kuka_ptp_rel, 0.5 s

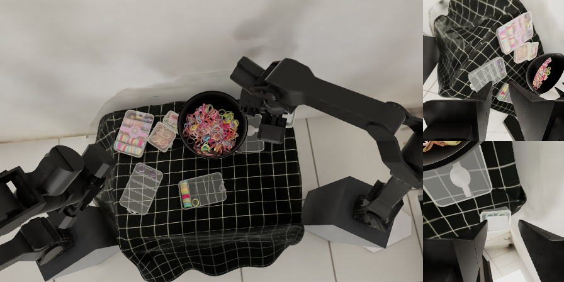R joints -15 108 83 -65 17 -27, 279 -189 74, 20 -22 -96, 93 -27 26, 43. L joints 8 49 47 -62 0 -96, 118 237 142, 27 -36 -89, 60 -66 45, 24. Camera -2 6 829, 27 -2 -96, -9 -100 0

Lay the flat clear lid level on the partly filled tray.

R: PTP_REL {A1 3.19, A2 -2.66, A3 -5.81, A4 8.28, A5 -0.90, A6 2.82}
R: GRIP(43.6)
L: GRIP(23.9)
